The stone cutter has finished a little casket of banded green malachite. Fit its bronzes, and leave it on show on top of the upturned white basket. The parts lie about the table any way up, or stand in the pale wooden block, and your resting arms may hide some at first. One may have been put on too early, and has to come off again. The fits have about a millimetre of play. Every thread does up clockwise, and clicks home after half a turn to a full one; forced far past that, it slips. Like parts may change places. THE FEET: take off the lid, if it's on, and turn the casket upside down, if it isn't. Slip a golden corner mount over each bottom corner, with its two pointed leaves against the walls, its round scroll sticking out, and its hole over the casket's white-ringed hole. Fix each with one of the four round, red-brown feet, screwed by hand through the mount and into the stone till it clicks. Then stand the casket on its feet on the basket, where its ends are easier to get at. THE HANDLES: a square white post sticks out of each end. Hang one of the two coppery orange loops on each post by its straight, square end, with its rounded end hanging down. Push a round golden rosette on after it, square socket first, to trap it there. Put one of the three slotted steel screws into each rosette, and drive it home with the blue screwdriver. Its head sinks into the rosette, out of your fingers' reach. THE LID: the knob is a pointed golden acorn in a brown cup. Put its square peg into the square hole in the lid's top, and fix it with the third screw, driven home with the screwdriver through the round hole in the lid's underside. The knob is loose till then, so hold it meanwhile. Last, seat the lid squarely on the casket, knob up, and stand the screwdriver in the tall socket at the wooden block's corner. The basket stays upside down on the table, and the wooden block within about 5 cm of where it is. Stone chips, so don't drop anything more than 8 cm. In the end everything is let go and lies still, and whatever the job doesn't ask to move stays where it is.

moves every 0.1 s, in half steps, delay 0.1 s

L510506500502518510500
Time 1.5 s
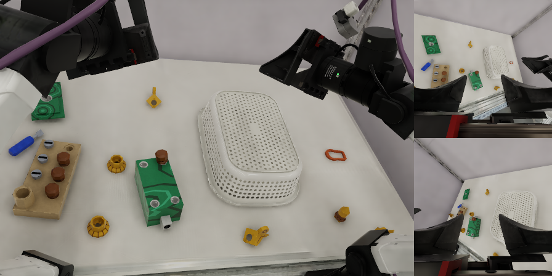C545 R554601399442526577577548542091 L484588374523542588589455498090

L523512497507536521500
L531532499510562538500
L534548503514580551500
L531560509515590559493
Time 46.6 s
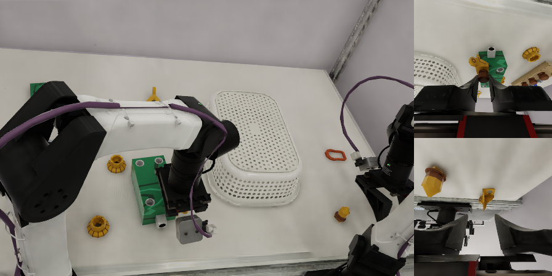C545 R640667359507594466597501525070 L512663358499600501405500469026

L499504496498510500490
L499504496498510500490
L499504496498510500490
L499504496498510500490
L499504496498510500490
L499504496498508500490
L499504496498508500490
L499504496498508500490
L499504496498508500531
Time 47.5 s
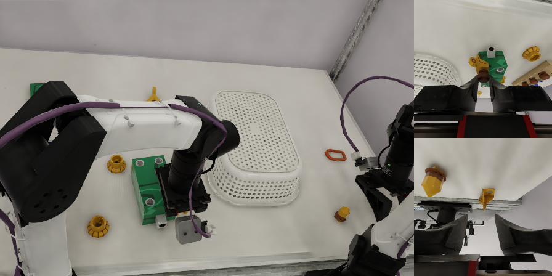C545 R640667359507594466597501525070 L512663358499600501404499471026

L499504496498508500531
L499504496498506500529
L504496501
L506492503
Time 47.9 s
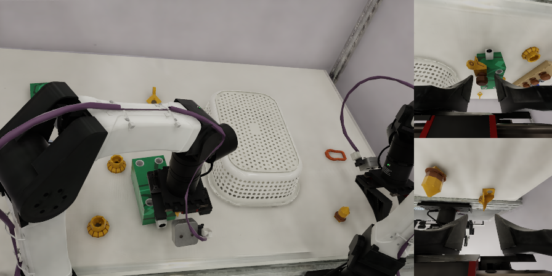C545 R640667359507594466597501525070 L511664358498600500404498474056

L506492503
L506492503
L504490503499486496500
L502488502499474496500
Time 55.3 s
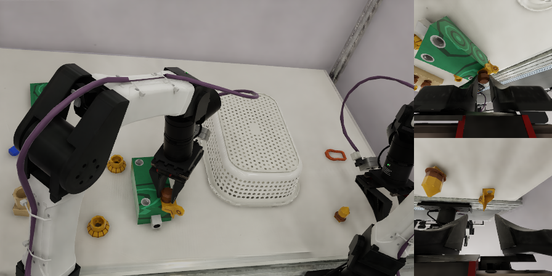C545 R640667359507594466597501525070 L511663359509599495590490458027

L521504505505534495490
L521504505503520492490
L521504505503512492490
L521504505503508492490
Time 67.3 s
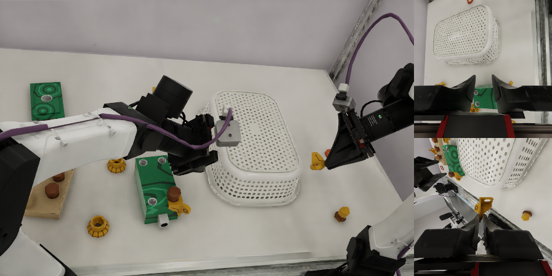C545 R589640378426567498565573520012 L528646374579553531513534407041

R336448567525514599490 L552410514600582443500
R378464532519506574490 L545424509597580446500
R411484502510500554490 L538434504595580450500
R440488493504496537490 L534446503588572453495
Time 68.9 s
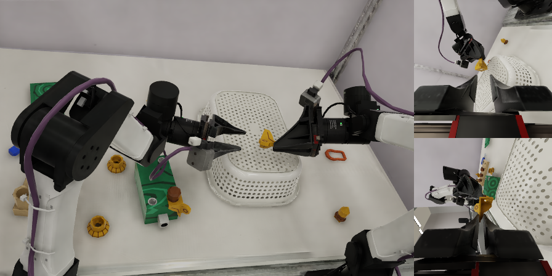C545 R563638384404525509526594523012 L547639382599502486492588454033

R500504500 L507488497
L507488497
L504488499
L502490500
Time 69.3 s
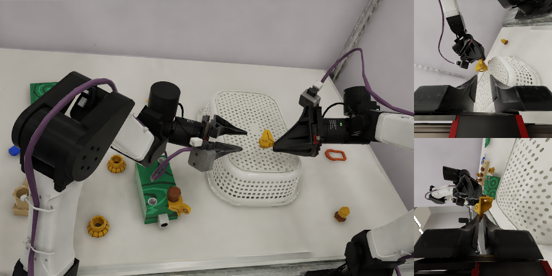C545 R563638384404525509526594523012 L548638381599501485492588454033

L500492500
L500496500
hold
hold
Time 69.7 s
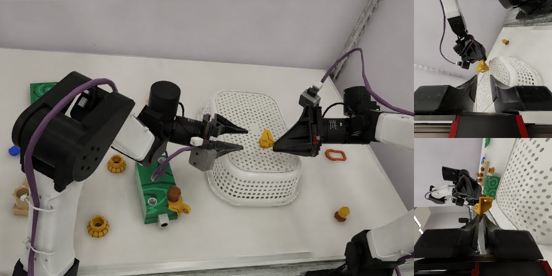C545 R563638384404525509526594523012 L548638381599501486493589455033

hold
L508498503500498500500
L515498506498496500500
L529496507496494499500
L540498506496494499500
L544504505496496499500
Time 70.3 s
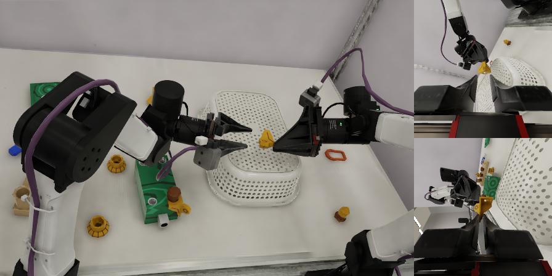C545 R563638384404525510527594523012 L551635381599500487494589455033

L546512503
L540516502
L536514502
L528510500498500502500
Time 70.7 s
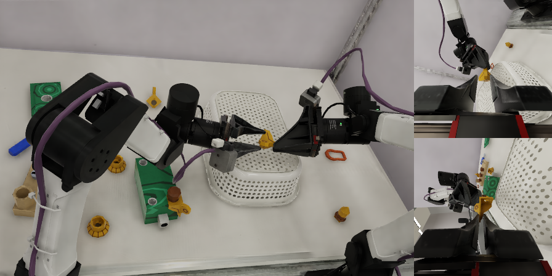C545 R563638384404526510527594522012 L557635381599499486494589454033

L520510501
L510514504
L503518505
L501518504
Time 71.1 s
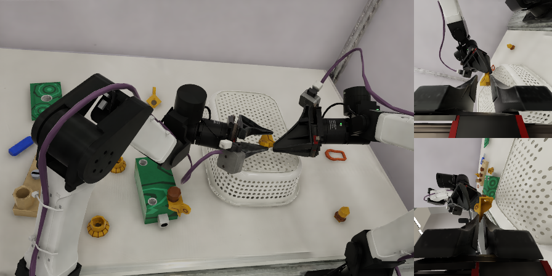C545 R563638384404526510527594522012 L560634380599499486495589455033

L501518504
L501516504
L500512502
L500506500
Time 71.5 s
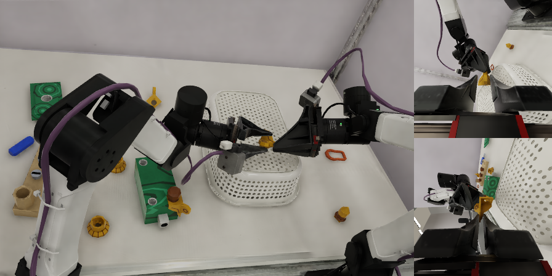C545 R563638384404526510527594522011 L561636381599500486494589454033

hold
hold
hold
hold
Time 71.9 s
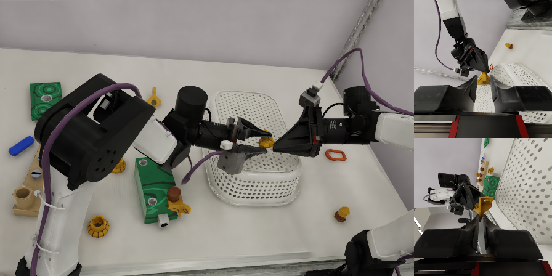C545 R563638384404526510527594522011 L561637381599500487494588453033

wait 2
L500502500
L498506500
L498506500
L498506500
L498506500500500500468
L498504500500500500468
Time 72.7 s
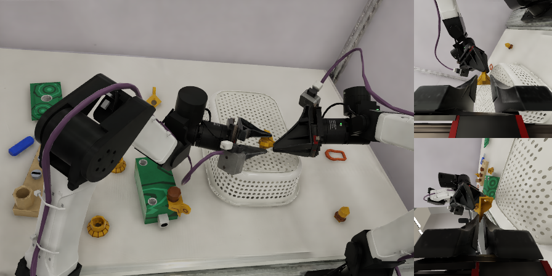C545 R563638384404526510527594522011 L561637381599500487493588453027

L498504500500500500480
L498502500500500500494
L498502500500500500494
L498502500500500500494
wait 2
R500500498500500502521
R500500498500500502521
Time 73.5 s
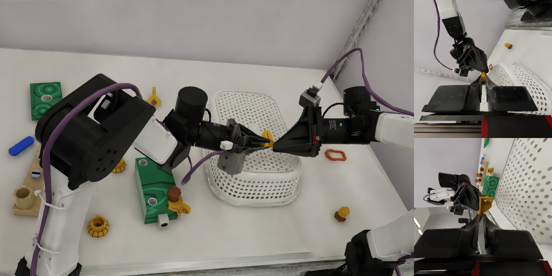C545 R563639384404526510527594522012 L561637381599500486493588453008

R500500500500500502519
R500496502
R500494502
R500494502
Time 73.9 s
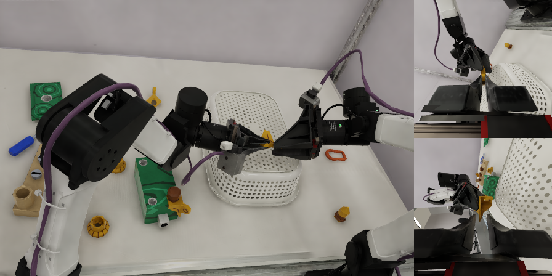C545 R563639384404526510527594522031 L561638381599500486493588453008

R500496502
R511498481498494500500
R524500463496490499500
R547486461496492501500
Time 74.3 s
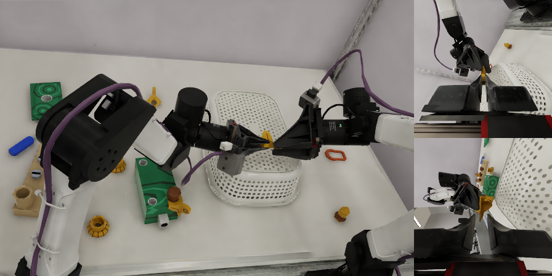C545 R564640382404526507527594522031 L561638381599501486493588453008

R567468472497494504500
R565468498502500502500
R551474510502502502500
R526482500 L484502500493500503494
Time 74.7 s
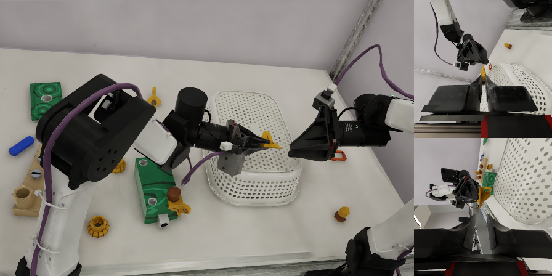C545 R572637382404526509528594522031 L561638381599501486493588452008

R513484496 L470506499487500506494
R505484497 L445512504457488516494
R504486499 L423512510428476523494
R504486503 L412504506402462529494
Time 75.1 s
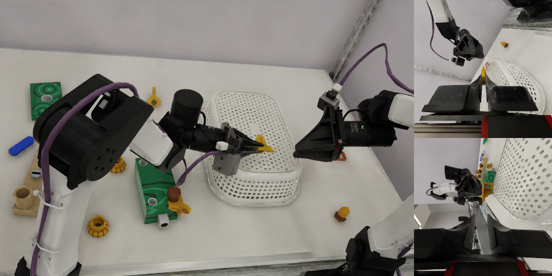C545 R574637382404526508527593522031 L557641381599504488491583445008

R503486505 L412502505386454531494
R503488505 L413514499378448532494
R502492502 L413526497372444531494
L412530496370440528494
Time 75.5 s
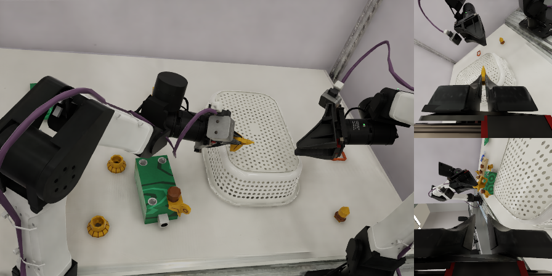C545 R575636382404526508527593523031 L544638382599514505498550414008

L413518497375438525494
L415500499380436520494
L415490497384434518493
L414490495386430517493
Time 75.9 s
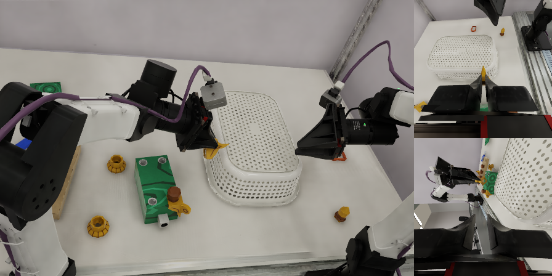C545 R575635382404525508526594523031 L531642384591535522526492404008

L414490491388428515493
L413490486391426513493
L415488487395424512493
L415488487397422512493
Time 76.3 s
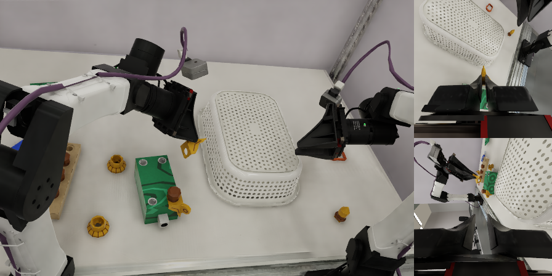C545 R575635382404525508526594523031 L519640386579554529557454432008

L417494487397422512493
L417502487397420514493
L418506483397418514493
L418504481399416515493
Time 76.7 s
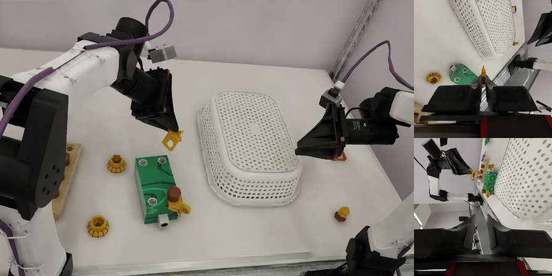C545 R575635382404525508526594523031 L507639388564571529577439482008

L418498479402414515493
L418496479404412517493
L419494477406412520493
L418494479410414520493
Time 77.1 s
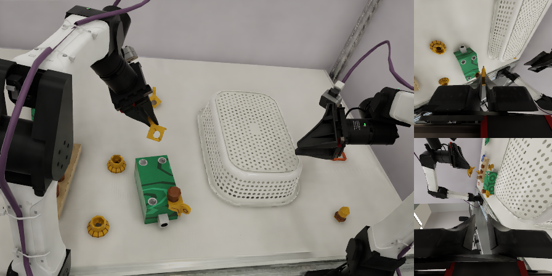C545 R575635382404525508526594523031 L495639390548585520577448538008

L418494481413414523493
L427512489426426523493
L436530496434436520493
L458578497445458518493
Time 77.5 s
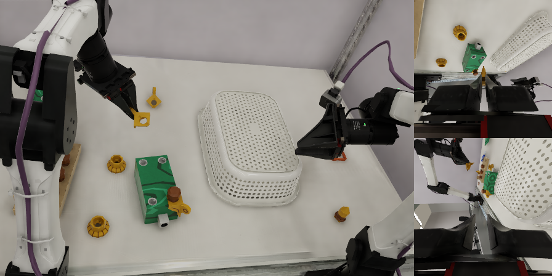C545 R575635382404525508526594522031 L484641393535594506559473576008

L476614500453474513493
L493624491462488508493
L502620484469494505493
L507584481479496503493
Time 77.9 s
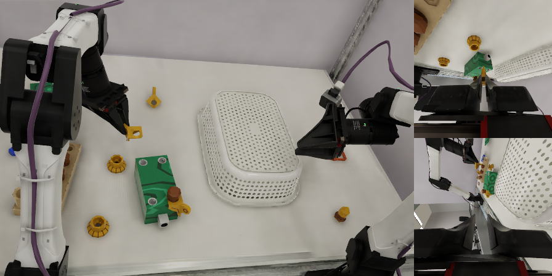C545 R575635382404525508526594522031 L481660393530595489553493585008

L508550477486498502493
L505520481490498502493
L506506485491498503493
L506498487492498501493
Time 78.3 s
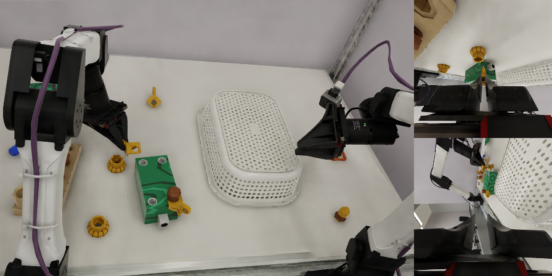C545 R575635382404525508526594522031 L481666392530594487552496585008

L506498485492500501493
L506496485492500501493
L507496483492500501493
L505496483492500501493
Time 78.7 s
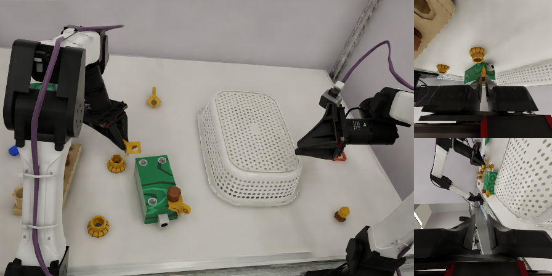C545 R575635382404525508526594522031 L482666392530595487552496586008

L502496484492500501493
L500498486492500501493
L500498488494500501493
L499498494
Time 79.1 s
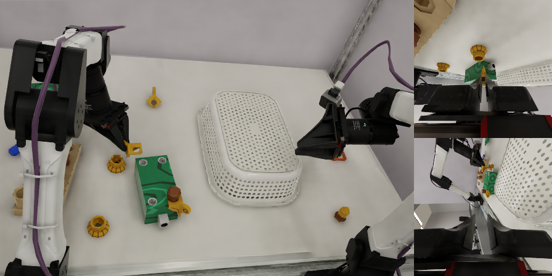C545 R575635382404525508526594522031 L482666391530594485552498586008

hold
hold
hold
hold
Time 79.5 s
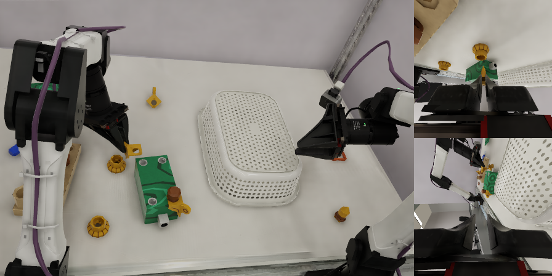C545 R575635382404525508526594522031 L482666390529594483552500586008

hold
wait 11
L504504503502498498493
L508506503503496496493
L516516500501492494493
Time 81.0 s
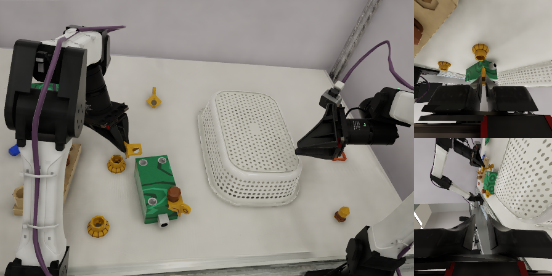C545 R575635382404525508526594522031 L482666390529594483552499586008

L523522495499490492493
L529528484497488491493
L530526478497490491493
L530518478499492494493
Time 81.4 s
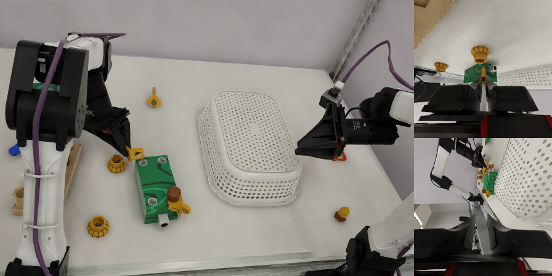C545 R575635382404525508526594522031 L484671388531593481549501587008

L527506480501494494493
L524498492505496497493
L519500497
L513500496
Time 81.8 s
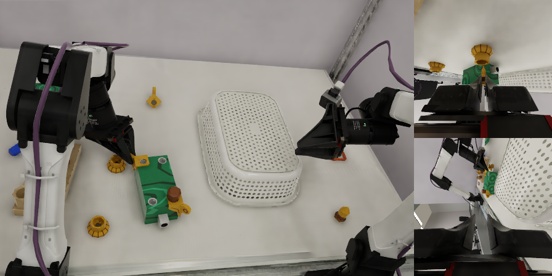C545 R575635382404525508526594522031 L487672386533592481547501588008

L509502493
L507502493
L507502493
L507502493
